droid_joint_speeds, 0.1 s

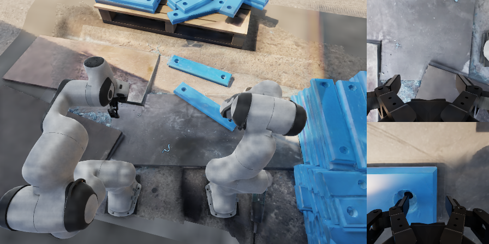R joints -13 10 -3 -152 1 161 -24, 408 -394 46, 0 -1 -100, -61 -79 0, 58. L joints -1 -41 0 -153 1 111 46, 329 274 311, 0 1 -100, -100 3 0, 85. Camera -172 -43 1160, 45 -1 -89, 1 -100 2

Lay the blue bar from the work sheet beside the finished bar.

[0.00, 0.10, 0.00, 0.01, 0.02, 0.09, -0.02, 0.32, 0.00, 0.00, 0.00, 0.00, 0.00, 0.00, 0.00, 0.00]
